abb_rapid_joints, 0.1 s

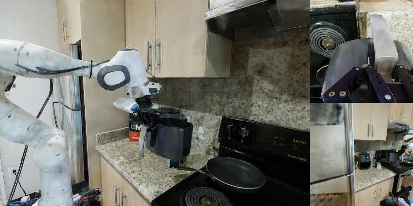R joints -8 -45 -22 -143 -7 118 -25, 352 -202 348, 32 2 -95, 1 100 2, 30. Camera -32 -728 569, 60 78 -15, 79 -61 1
MoveAbsJ [-7.8,-44.6,-22.3,-142.8,-6.9,117.9,-24.7], vmax, fine, tool0;
g_MoveTo 30.2;

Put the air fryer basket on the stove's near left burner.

MoveAbsJ [-7.2,-42.9,-26.7,-139.9,-7.3,120.9,-29.9], vmax, fine, tool0;
g_MoveTo 0.1;
